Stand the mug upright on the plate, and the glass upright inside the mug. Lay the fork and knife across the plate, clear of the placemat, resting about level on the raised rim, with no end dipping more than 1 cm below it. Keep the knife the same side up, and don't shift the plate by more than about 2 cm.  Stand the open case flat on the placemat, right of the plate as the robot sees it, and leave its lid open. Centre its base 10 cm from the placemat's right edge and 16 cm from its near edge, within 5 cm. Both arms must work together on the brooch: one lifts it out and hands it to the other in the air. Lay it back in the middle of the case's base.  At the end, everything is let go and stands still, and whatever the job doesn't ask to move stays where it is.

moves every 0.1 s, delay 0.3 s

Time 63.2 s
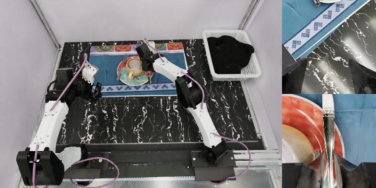C560 R508732434501574567600498500013 L444698374547562562578502438071

L501505500
hold
L500498501
L500496501
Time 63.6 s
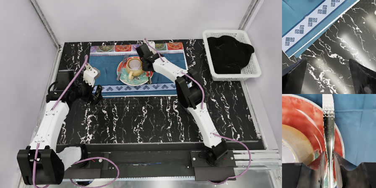C560 R508732434501574567600498500013 L444701372549565559577499437071

L500496501
L500496501
L500496501
L500496501
L500496502
L500496502
L500496502
L500496502
L500496501
L500497501
L500498501
hold
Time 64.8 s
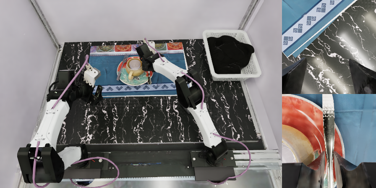C560 R508732434501574568600498500013 L444703372549566557577498436071

hold
R500499501501499501514
R500499501501499501509
R500499501501500501508
hold
R503501498
